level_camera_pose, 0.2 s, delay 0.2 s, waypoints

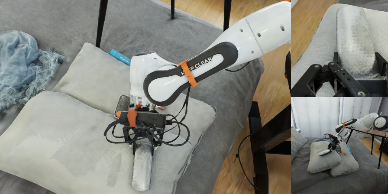R -5 888 230, 0 70 -71, -98 12 12, 61. Camera 682, 0 89 45, 100 0 0
R499722307500570429402512512061

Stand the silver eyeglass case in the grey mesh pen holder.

R499722308500571430402513513021
